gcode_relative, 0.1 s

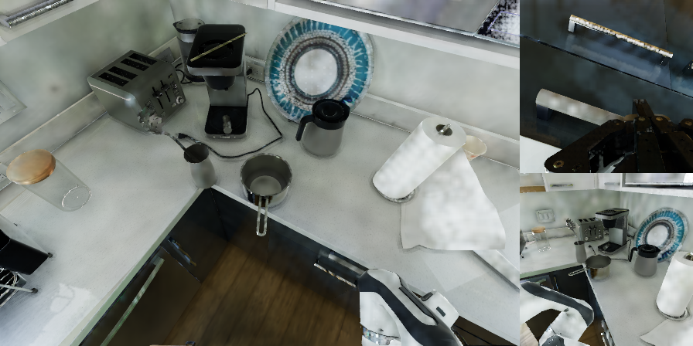R 287 -462 -77, 40 -26 -88, 18 96 -20, 0. Camera 175 -42 763, 56 3 -83, 4 -100 0

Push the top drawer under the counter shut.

G91 G1 X1.4 Y-0.7 Z-0.1 A0.0 B0.0 C0.0 S0.0
